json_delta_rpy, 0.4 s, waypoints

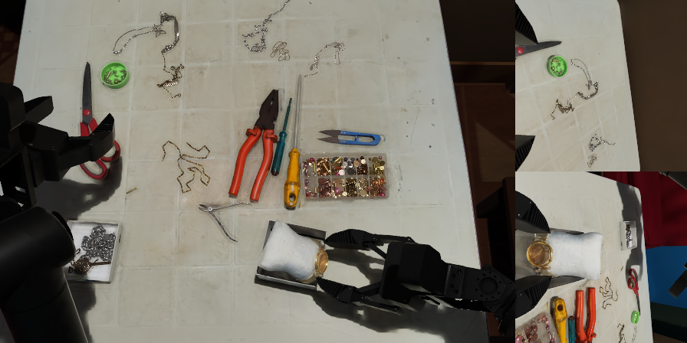R 259 -37 80, 20 84 -50, 97 -23 1, 50. L 478 326 147, 78 -25 -58, -29 -96 1, 94. Camera 155 12 877, 29 7 -95, 2 -100 -6

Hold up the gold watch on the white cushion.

{"right": {"position": {"x": 2.0, "y": 6.0, "z": -1.8}, "rotation": {"roll": 0.2, "pitch": 0.0, "yaw": 0.0}, "grip": 0.09}}
